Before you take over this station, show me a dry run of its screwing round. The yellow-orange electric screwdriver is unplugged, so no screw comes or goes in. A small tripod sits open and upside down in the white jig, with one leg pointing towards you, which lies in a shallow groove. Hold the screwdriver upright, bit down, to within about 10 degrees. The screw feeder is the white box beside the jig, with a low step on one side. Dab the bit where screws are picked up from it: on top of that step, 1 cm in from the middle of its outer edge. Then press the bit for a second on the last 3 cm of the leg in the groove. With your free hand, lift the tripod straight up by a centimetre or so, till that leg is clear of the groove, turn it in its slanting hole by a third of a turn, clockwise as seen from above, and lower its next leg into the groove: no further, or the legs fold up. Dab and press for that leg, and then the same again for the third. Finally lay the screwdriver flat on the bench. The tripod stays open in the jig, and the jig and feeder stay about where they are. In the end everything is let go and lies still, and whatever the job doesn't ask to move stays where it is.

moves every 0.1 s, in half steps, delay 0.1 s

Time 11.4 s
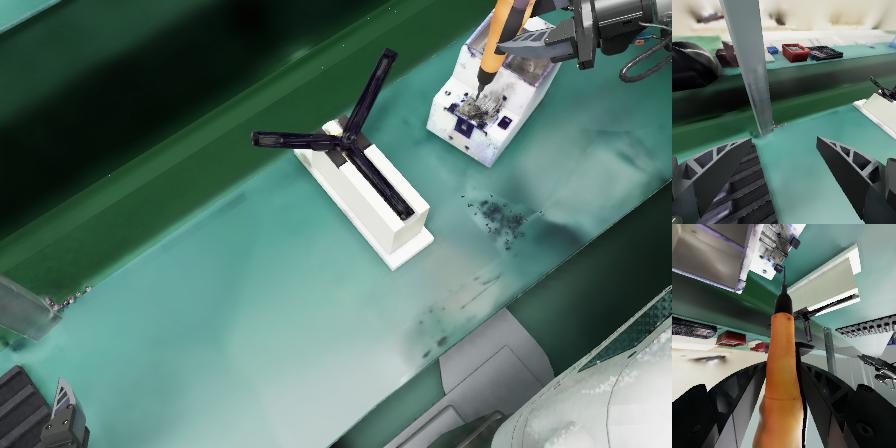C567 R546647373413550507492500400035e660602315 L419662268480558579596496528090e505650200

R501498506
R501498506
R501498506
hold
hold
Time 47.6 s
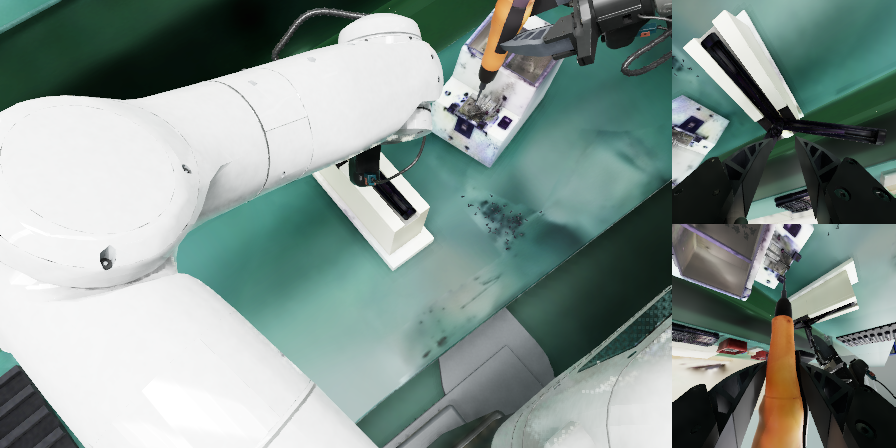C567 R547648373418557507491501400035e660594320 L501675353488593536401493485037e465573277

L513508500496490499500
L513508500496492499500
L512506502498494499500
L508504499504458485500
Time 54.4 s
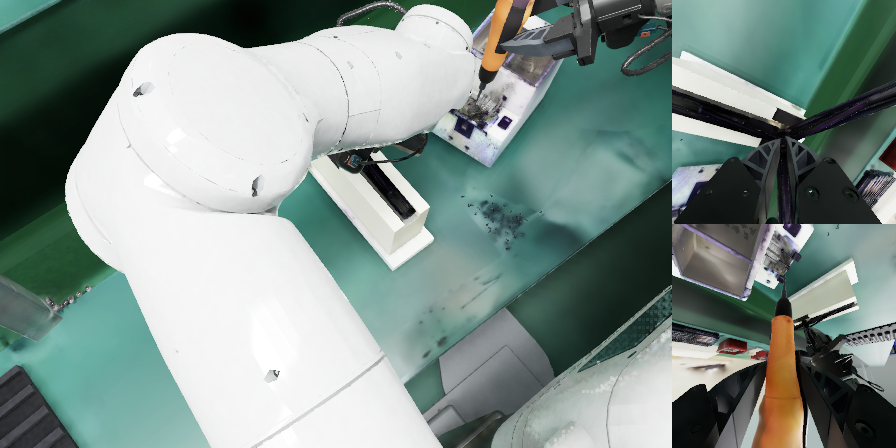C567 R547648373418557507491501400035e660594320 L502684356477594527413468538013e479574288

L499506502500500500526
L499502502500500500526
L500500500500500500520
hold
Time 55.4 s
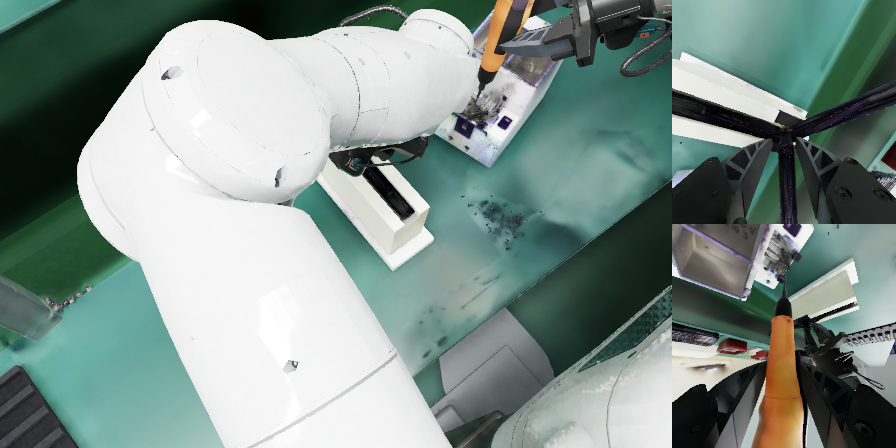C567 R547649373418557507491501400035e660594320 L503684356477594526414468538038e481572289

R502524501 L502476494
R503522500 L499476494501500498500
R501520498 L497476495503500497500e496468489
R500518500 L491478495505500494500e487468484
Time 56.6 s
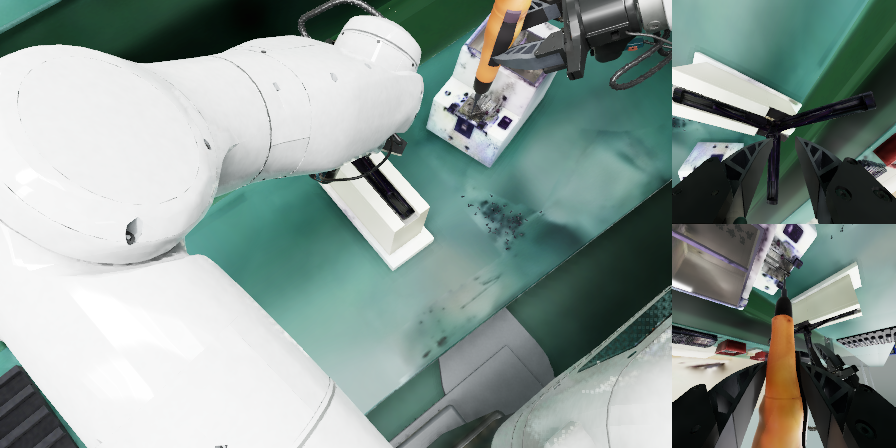C567 R546654373417556507492501400035e659593322 L498674353492592538409478535038e467563276

R506504502 L485492496506500492500
R504498501 L484490497509500489500
R504490501 L477488494509498486500
R503484500 L478486495509498486500
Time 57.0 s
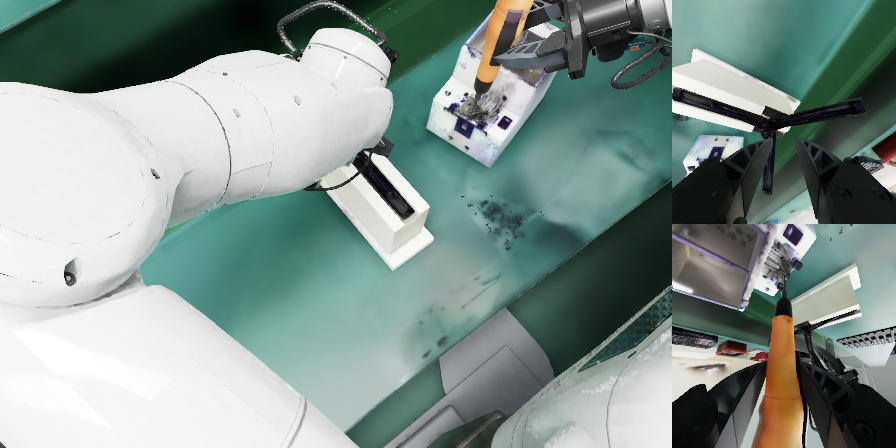C567 R547654374418557507491500400035e659593322 L495672352499590543408482535038e462563271

R498476499 L475488495510498488500
R493468499 L478488495510500488500
R492468501 L484494495505500494500
R493474499 L491496498
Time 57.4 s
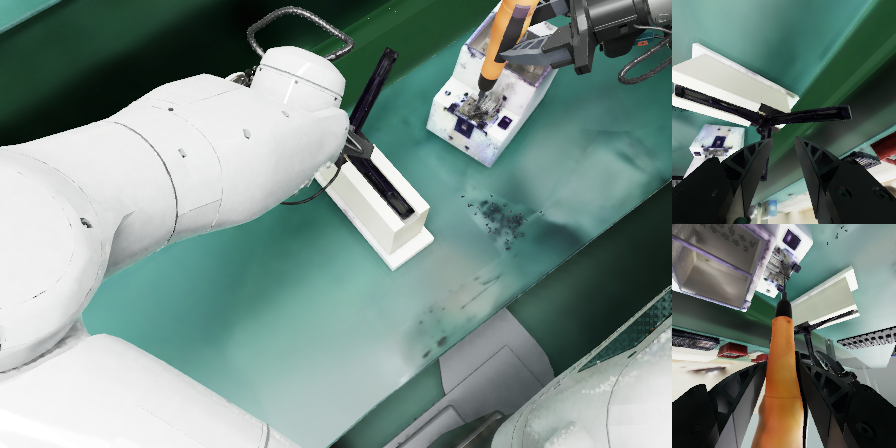C567 R548652374419558507491500400035e660594320 L492670351506587549407487534038e457563264

R493478499
R491478498
R491476498
R491478498
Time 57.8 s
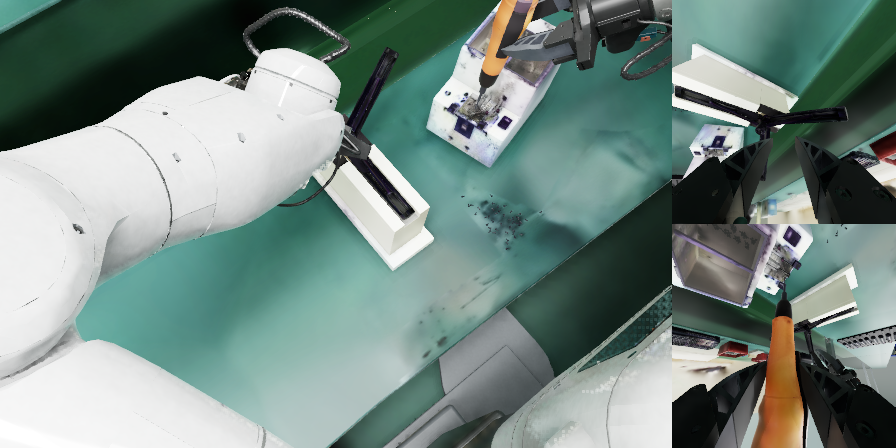C567 R548650374419558508491500400035e660594320 L491670351506587549407488534038e457563263

R493482499
R494486498
R493486499
R493486499
R493486499
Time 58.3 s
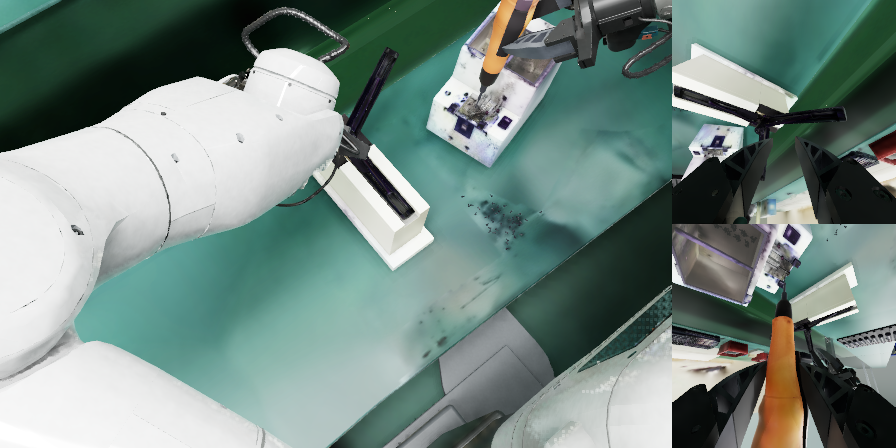C567 R548649374419558508491500400035e660594319 L491670351506587549407488534038e457563263

R494490498
R496494499
R497496500
hold
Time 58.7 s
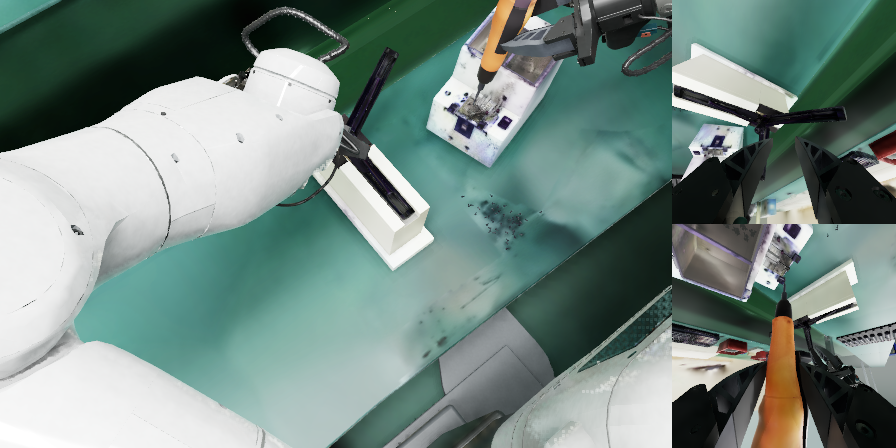C567 R547648373418557507491500400035e660594320 L491670351506587549407488534038e457563263

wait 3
R483498486501494498490e497496510
R444492449501480498490e482484537
R402488399503464497490e464470569
R383492353501452496490e446462588
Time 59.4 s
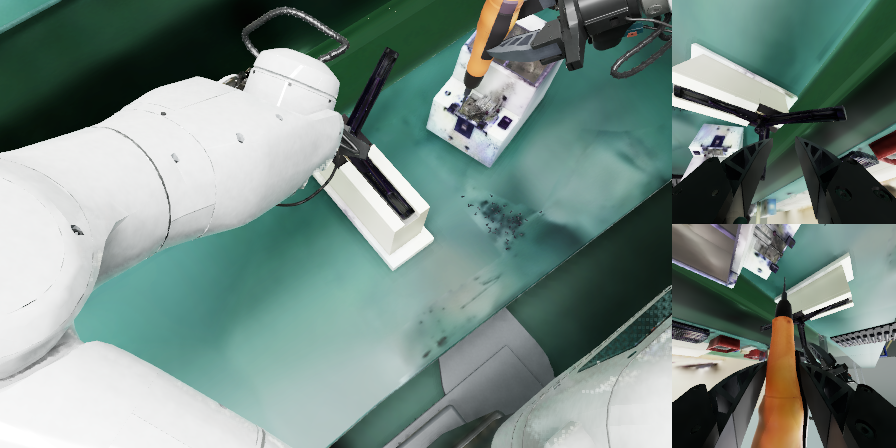C567 R539646367418557501500502400035e657592325 L491670351506587549407488534038e457563263

R393494330501450496490e435464589
R421500340498456496490e438474573
R458502391497470497490e454484547
R487506456500488497490e479492519
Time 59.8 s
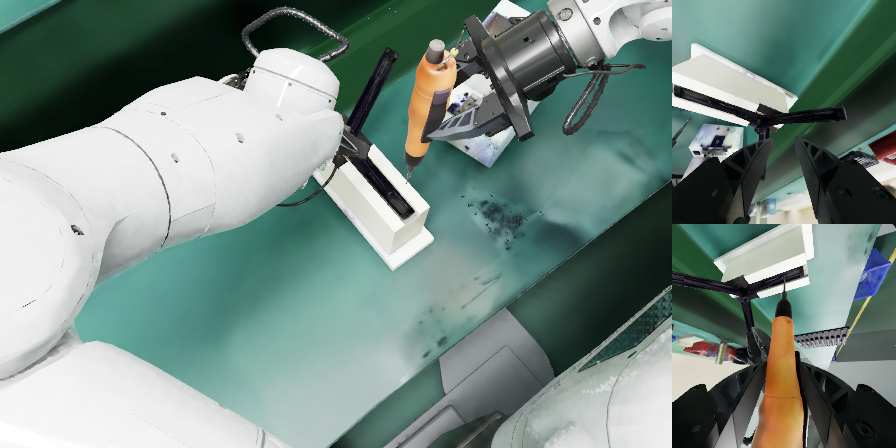C567 R521644339422559477529502404035e647586340 L491670351506587549407488534038e457563263

R498504493
R500504500
hold
R503504500
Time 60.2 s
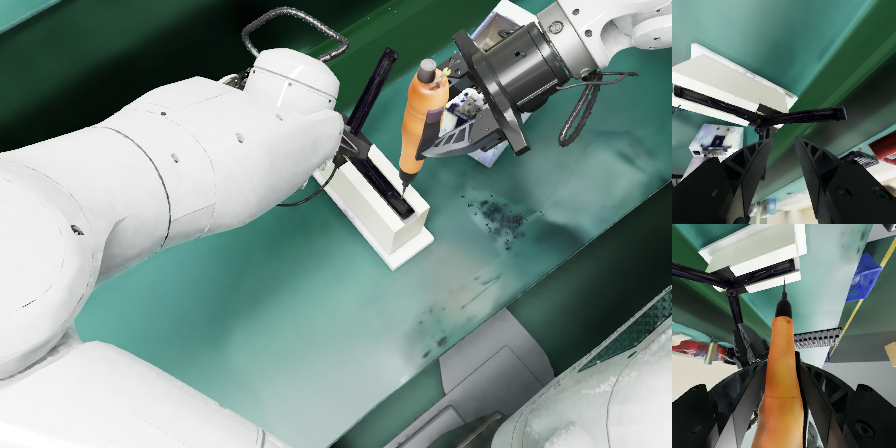C567 R519645334424559473534501406035e644585342 L491670351506587549407488534038e457563263

R503504500
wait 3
R500512500
R500522500
R500526500
R500518500
R500514500
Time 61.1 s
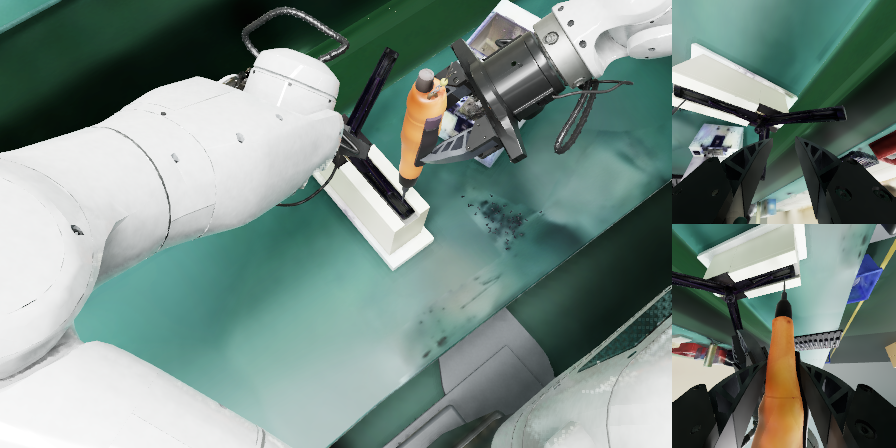C567 R519648334424560473534501406035e644585343 L491670351506587549407488534038e457563263

R500514500
R500516500
R500514500
R500510500
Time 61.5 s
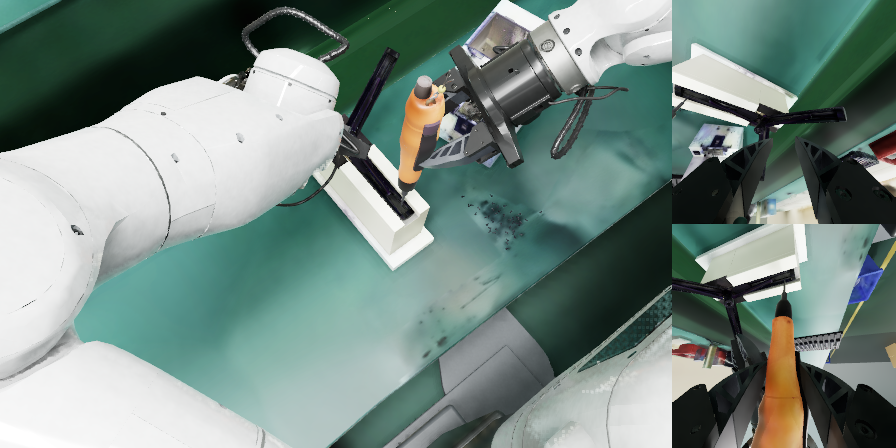C567 R519651334424559473534501406035e643585344 L491670351506587549407488534038e457563263

R502508501
R504508501
R504508501
R504508501
R503508503
R503508503
R503508503
R504506501
R504506501
R503506503
R502506501
R503500500
R504496501
R502488501
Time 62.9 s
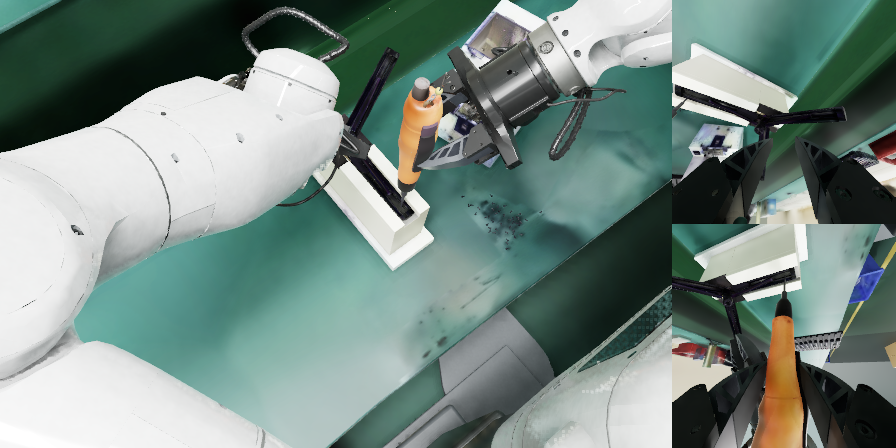C567 R519651334424559473534501406035e643585344 L491670351506587549407488534038e457563263

R500480500
R497470497
R495460496
R493460496
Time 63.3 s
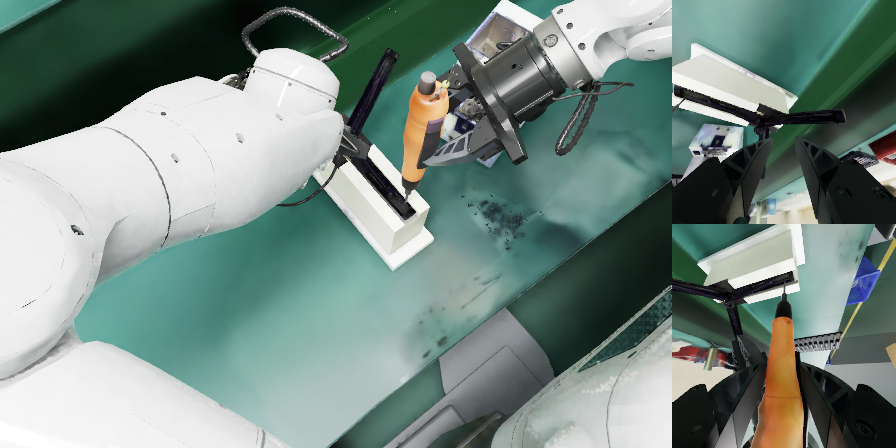C567 R520649334425561474533500406035e644585343 L491670351506587549407488534038e457563263

R493472499
R494482498
R494486498
R494486498
